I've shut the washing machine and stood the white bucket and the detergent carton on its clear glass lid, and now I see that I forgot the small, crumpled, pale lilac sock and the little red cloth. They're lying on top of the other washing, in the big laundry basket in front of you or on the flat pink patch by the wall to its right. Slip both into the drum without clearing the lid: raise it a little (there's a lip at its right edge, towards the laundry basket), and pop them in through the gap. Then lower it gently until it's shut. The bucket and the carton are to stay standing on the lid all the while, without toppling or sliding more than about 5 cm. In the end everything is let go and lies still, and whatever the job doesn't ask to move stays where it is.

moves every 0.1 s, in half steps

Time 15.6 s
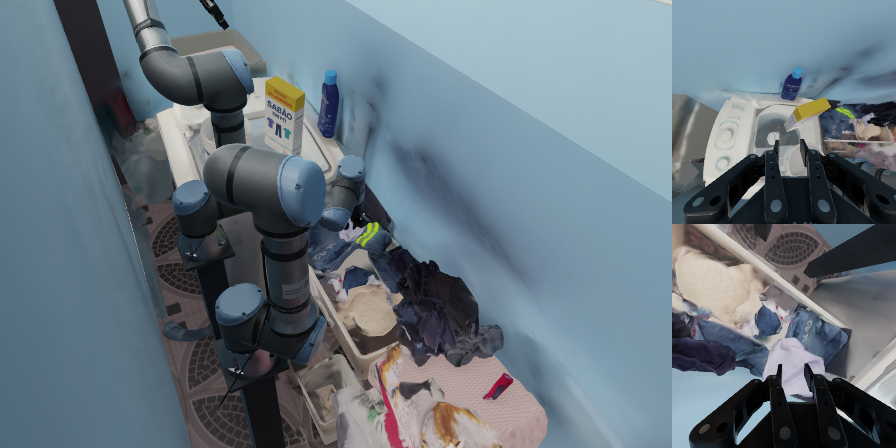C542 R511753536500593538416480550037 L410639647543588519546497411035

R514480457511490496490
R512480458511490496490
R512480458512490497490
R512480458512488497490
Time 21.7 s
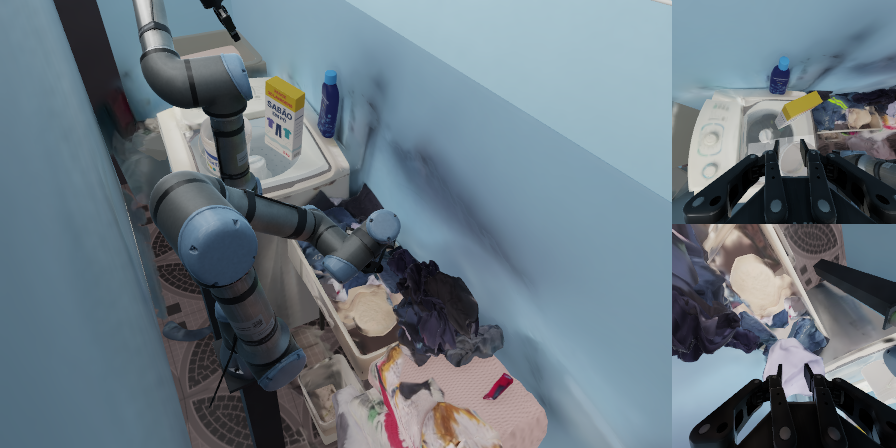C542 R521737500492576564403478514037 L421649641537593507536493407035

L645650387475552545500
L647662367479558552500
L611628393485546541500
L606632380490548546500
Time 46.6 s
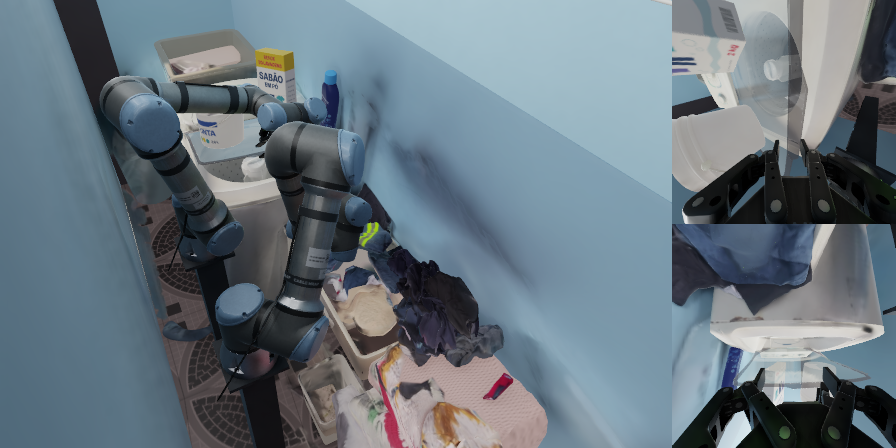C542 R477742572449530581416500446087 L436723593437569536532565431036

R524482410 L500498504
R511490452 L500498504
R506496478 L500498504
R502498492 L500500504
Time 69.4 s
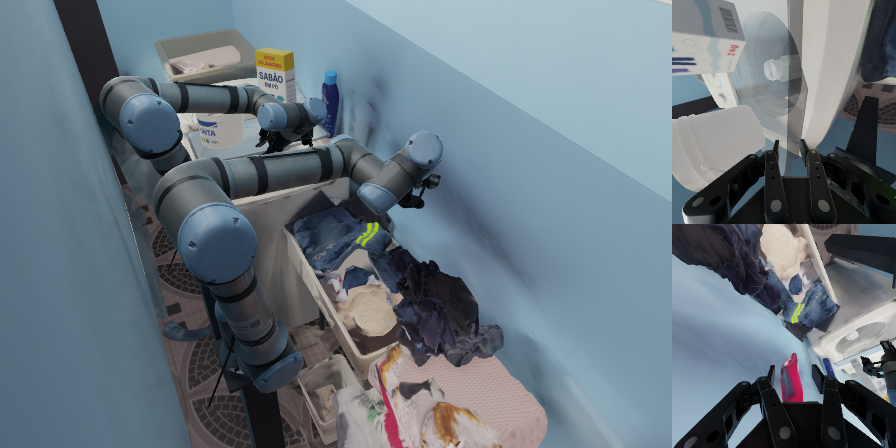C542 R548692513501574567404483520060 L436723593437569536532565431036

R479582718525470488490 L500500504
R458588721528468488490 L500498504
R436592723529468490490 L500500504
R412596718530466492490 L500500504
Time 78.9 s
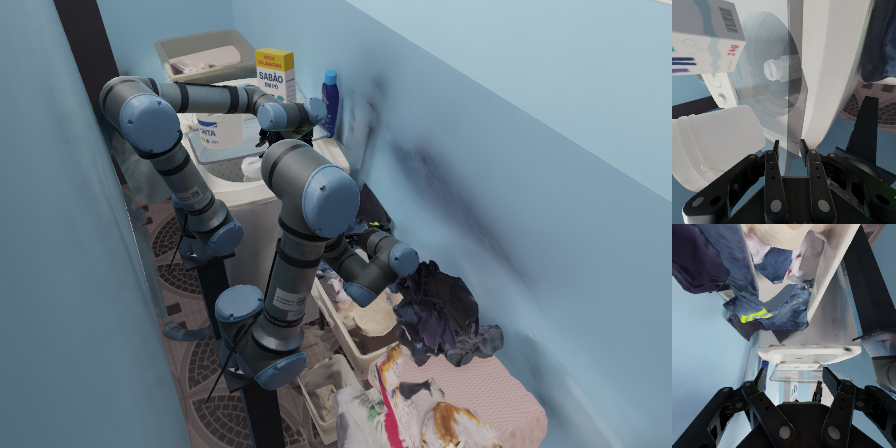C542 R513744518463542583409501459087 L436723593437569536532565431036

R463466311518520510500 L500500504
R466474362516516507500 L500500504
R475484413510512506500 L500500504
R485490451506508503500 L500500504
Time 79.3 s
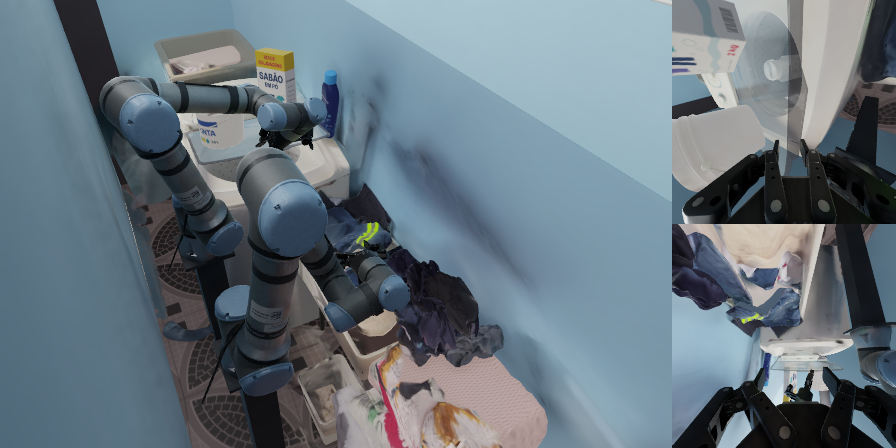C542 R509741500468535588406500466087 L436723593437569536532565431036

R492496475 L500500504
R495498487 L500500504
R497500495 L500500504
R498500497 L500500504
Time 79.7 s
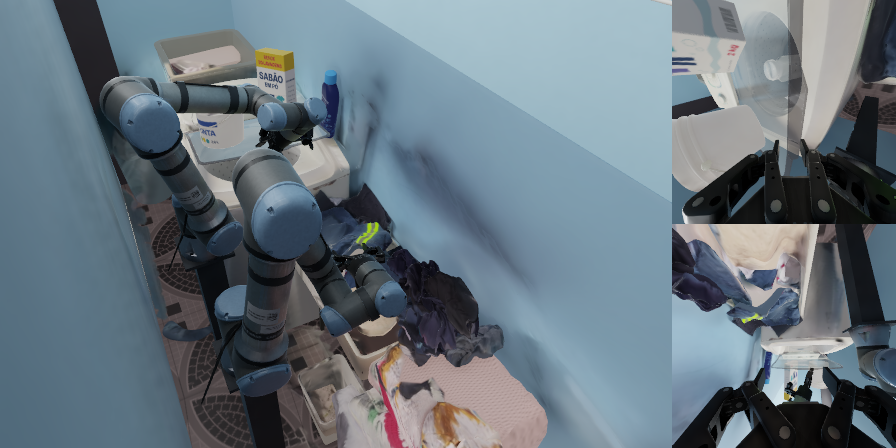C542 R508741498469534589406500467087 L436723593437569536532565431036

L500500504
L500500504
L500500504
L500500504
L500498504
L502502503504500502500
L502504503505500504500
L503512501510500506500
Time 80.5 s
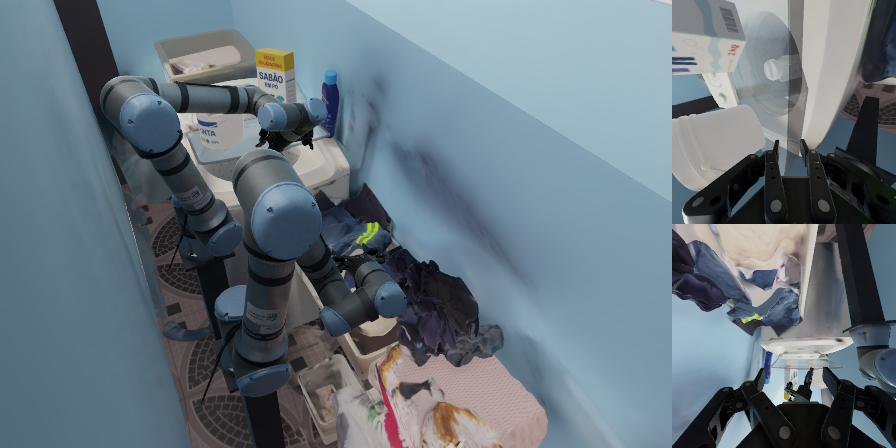C542 R508741497469534589405500467087 L436723593437568537532566432036

L503520501514502508500
L503528498519502509500
L504534495525502511500
L504538495528500512500
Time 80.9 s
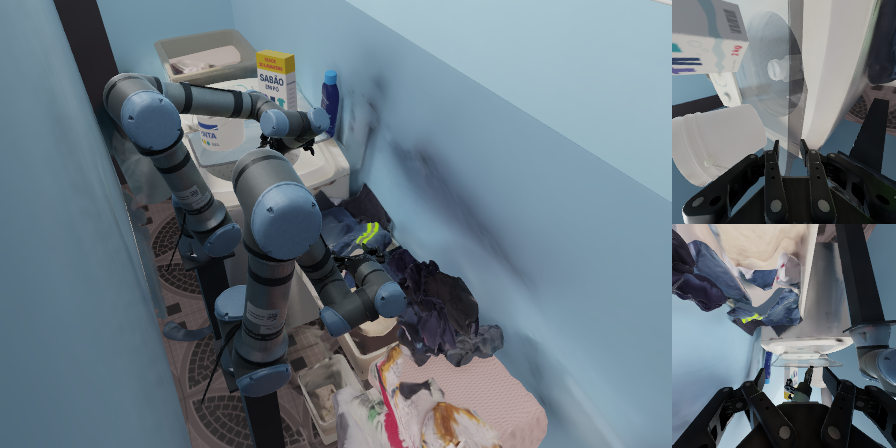C542 R508741497469534589405500467087 L436726592435564541529571436036

L504540495529500513500
L504542495529500513500
L504544495529502513500
L504544495529502513500
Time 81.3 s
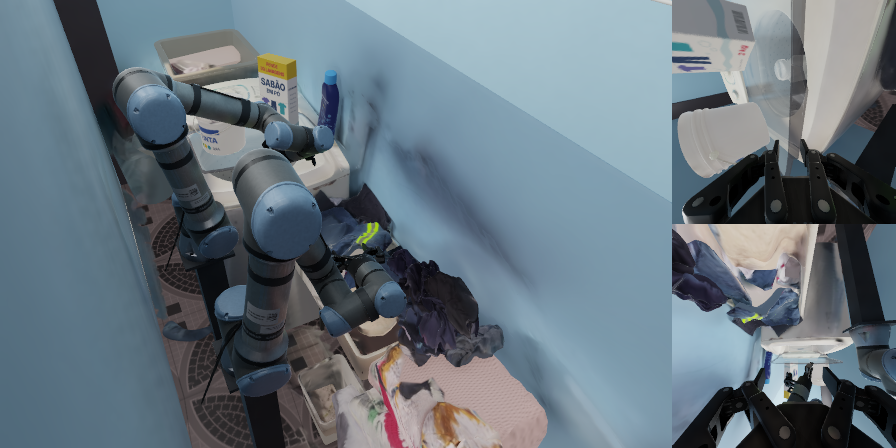C542 R508741497469534589405500467087 L437731591432555548526579445036

L504544495530502512500
L504544495530502512500
L502542496530502512500
L502542496530502515500
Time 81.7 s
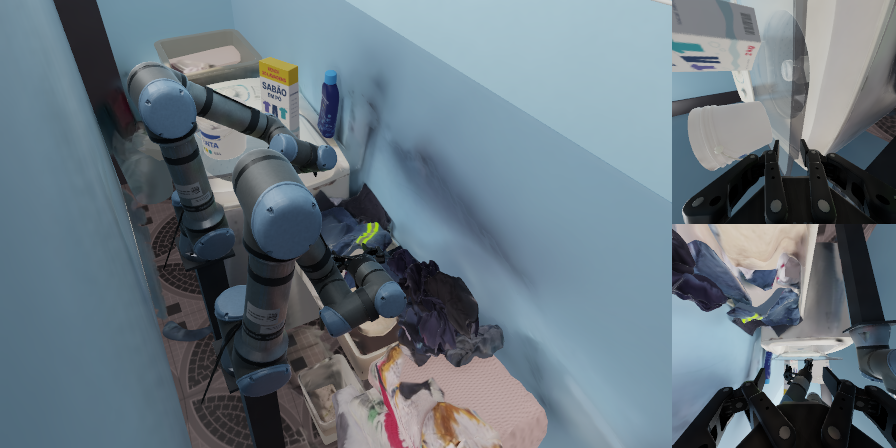C542 R508741497469534589405500467087 L437737590429546554522587455036

L502544496530502515500
L502544496530502515500
L502544496529502513500
L501534497522502510500
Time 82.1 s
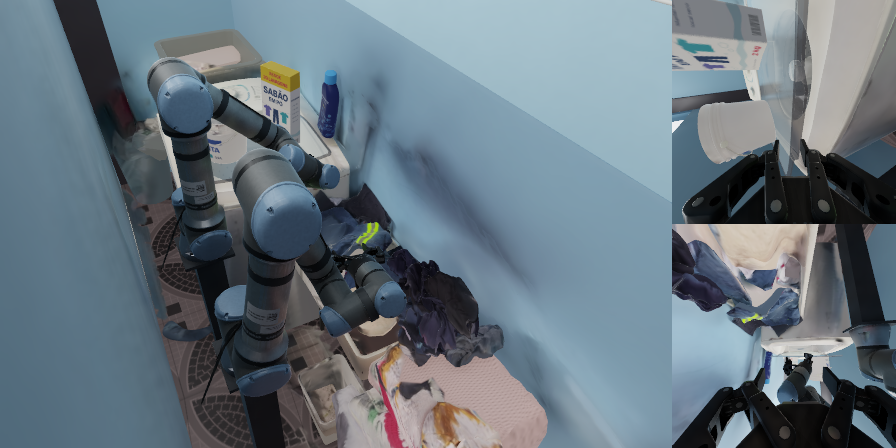C542 R508741497469534589405500467087 L438742590427535559516592466036

L501532497519502509500
L501530497519500509500
L501528497517500509500
L501528497517500509500
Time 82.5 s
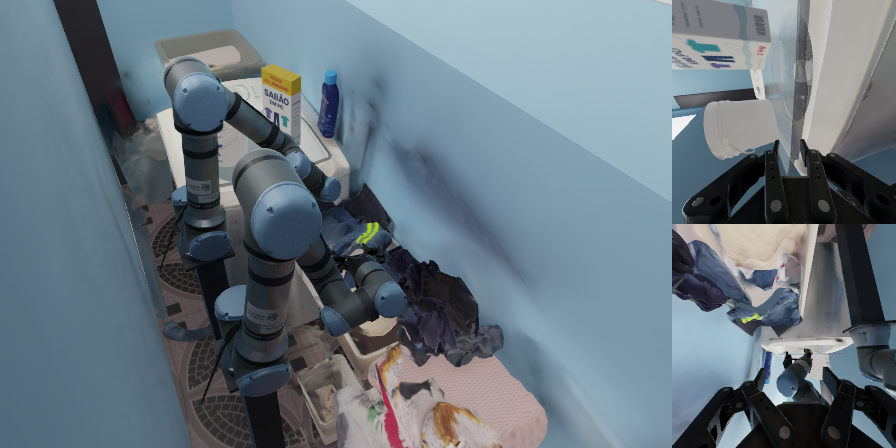C542 R508741497469534589405500467087 L438745589426527561513595473036

L502528499517500509500
L502526499516502507500
L503524501514502508500
L501522502513502506500
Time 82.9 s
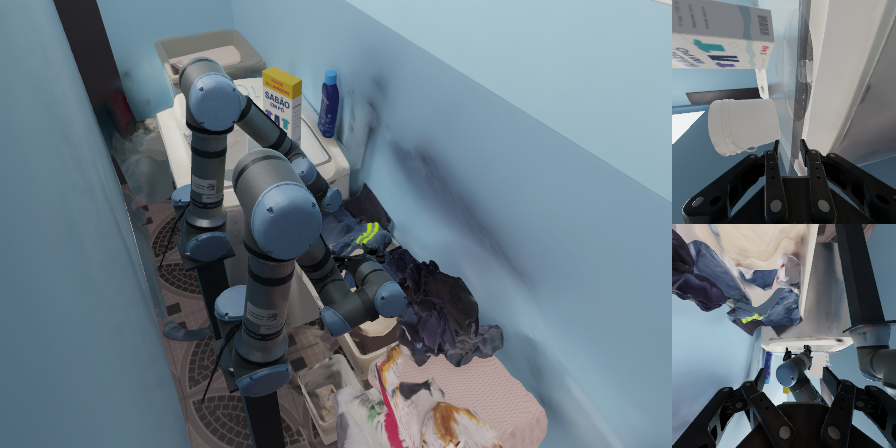C542 R508741497469534589405500467087 L438748589425521563510597480036

L502520503511502507500
L502518503510502506500
L502518503510500506500
L501516502509500504500
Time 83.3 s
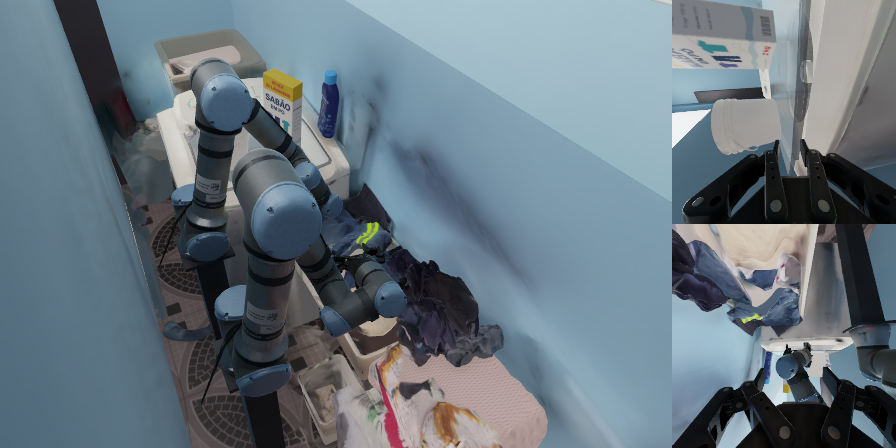C542 R508741497469534589405500467087 L438750589425517564508598484036

L503514501509500504500
L503512501506502503500
L503510501506502503500
L503510501505502504500
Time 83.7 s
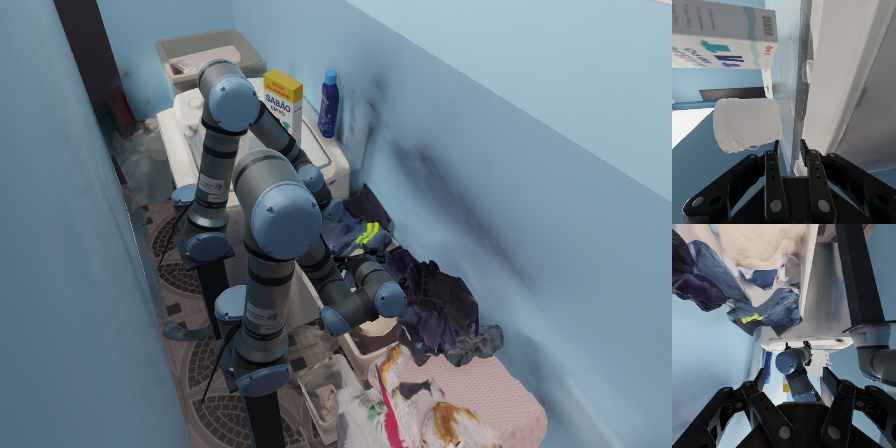C542 R508741497469534589405500467087 L438751589425514564507599487036

L501510502
L501510502504502502500
L502510503505502501500
L500510504
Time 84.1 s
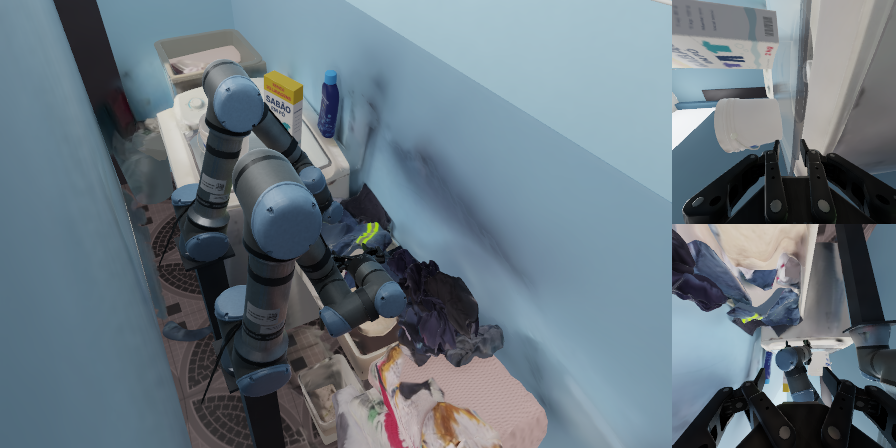C542 R508741497469534589405500467087 L438752589425512565506599489036

L502510503506500503500
L502510503506500503500
L501510502505500504500
L501510502
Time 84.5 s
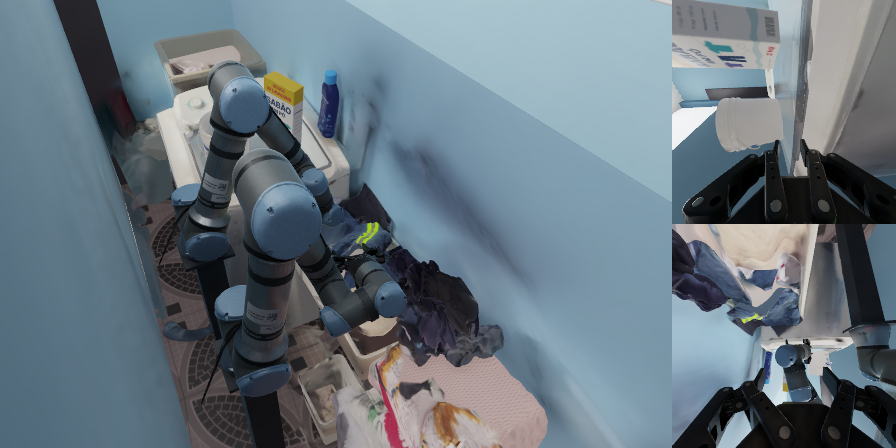C542 R508741497469534589405500467087 L438753589424509565505599491036

L501510502504502502500
L501508502
L501506502
L501504502
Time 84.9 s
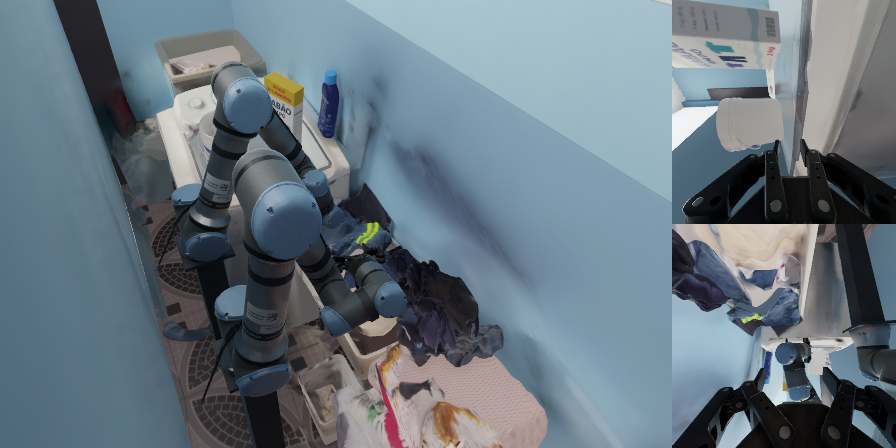C542 R508741497469534589405500467087 L438754589425508565504600492036

L501504502
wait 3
L501504502
L502506499
L503510498
L504514495
L505516493499500503500
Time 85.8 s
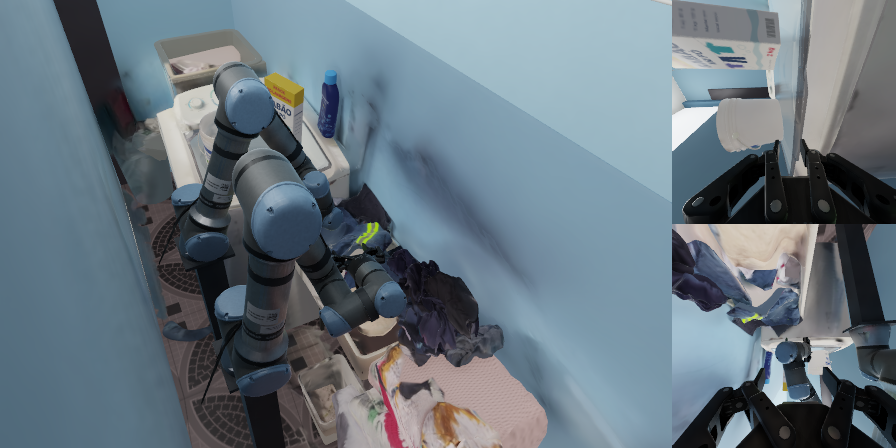C542 R508741497469534589405500467087 L438755589425508565504600493036

L504518491
L504518491
L504518491
L502518492
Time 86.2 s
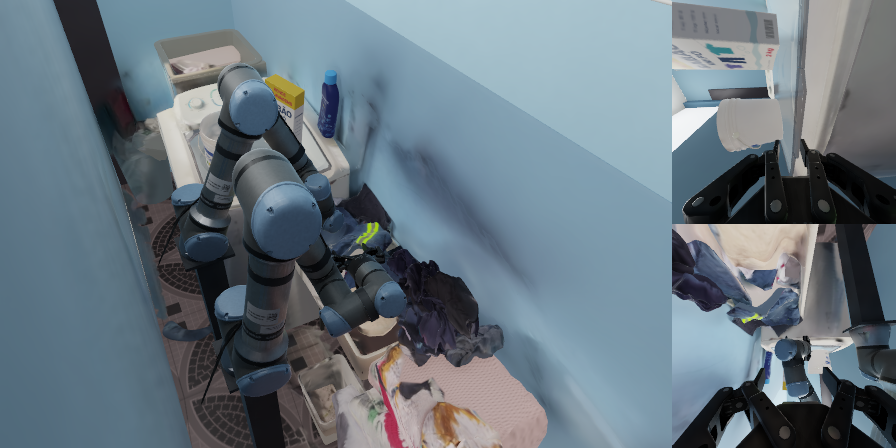C542 R508741497469534589405500467087 L439757588425507565503600492036

L502520492
L502520492
L502520492
L505516485
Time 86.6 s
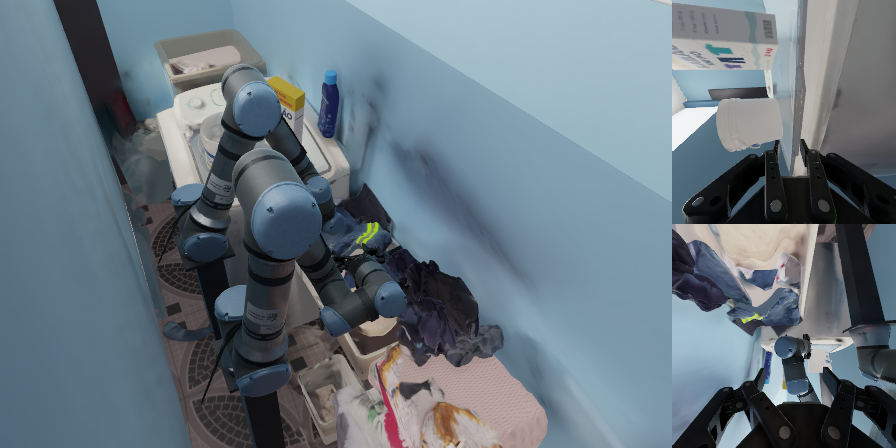C542 R508741497469534589405500467087 L439759587424507565503600492036

L508512479
L519492466
L528470456
L540442446
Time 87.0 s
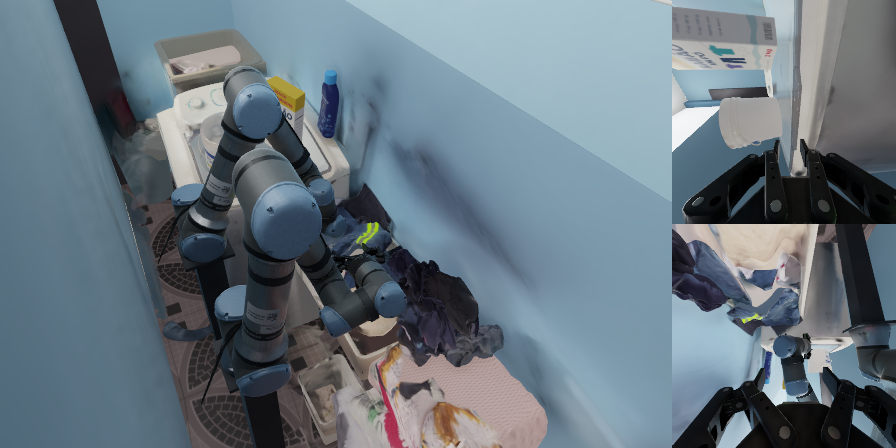C542 R508741497469534589405500467087 L441758584424507565503600492036

L548416439
L548414444
L542418450
L530442464
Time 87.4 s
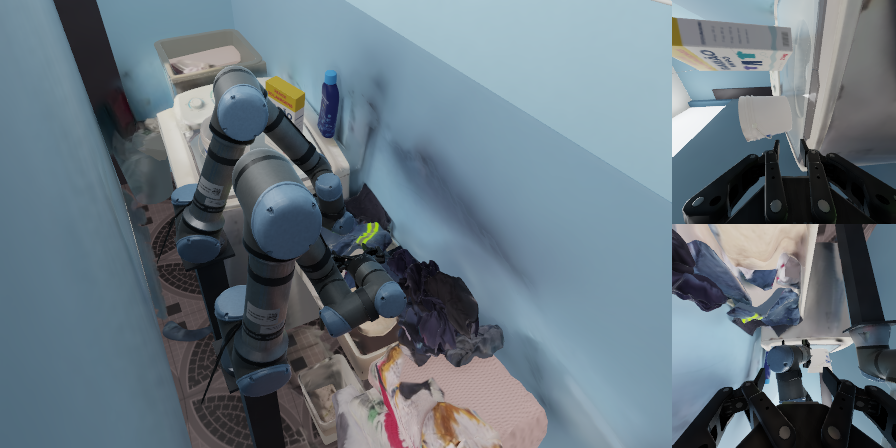C542 R508741497469534589405500467087 L447748577424507565503600492036

L518462475
L511480487
L505490493
L502496496
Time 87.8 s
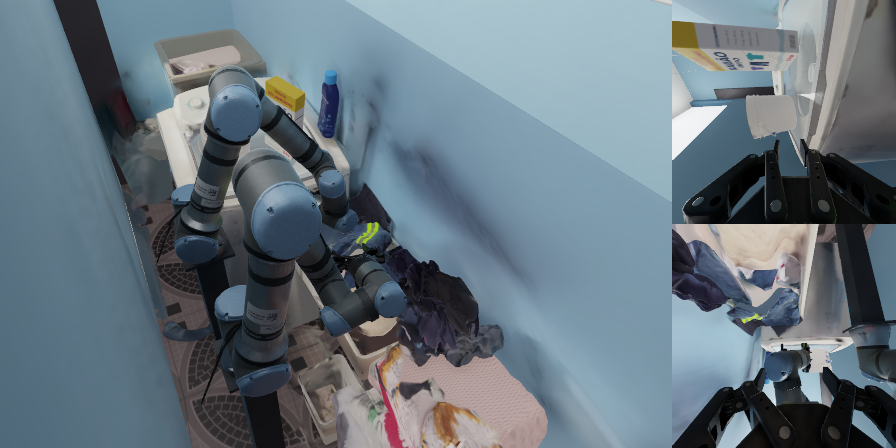C542 R508741497469534589405500467087 L449745575424507565503600492036

hold
hold
hold
hold
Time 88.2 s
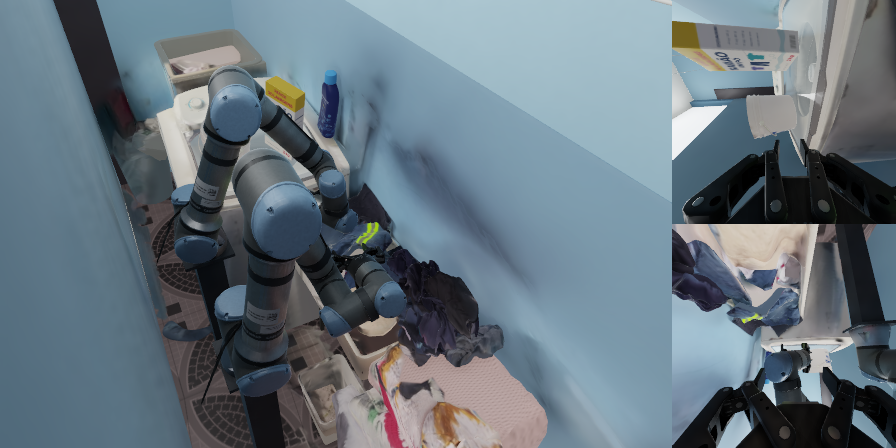C542 R508741497469534589405500467087 L449744575425507565503600492036

hold
hold
hold
hold
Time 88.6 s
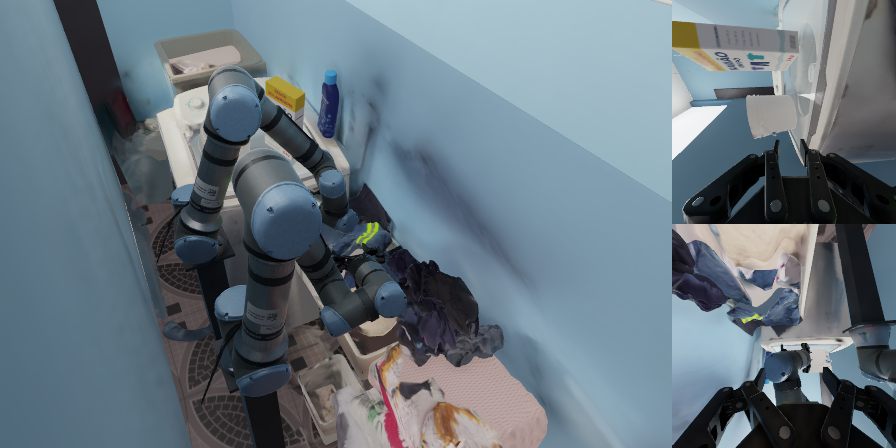C542 R508741497469534589405500467087 L449745575425507565503600492036

hold
hold
hold
hold
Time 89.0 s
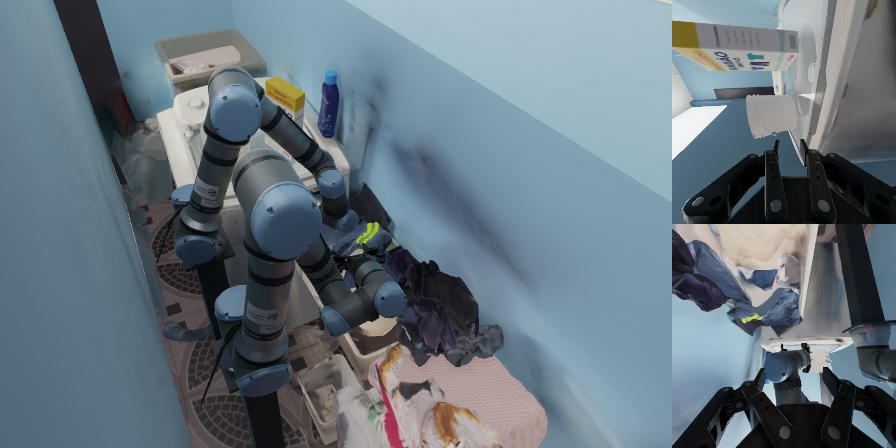C542 R508741497469534589405500467087 L449745575425507565503600492036

done
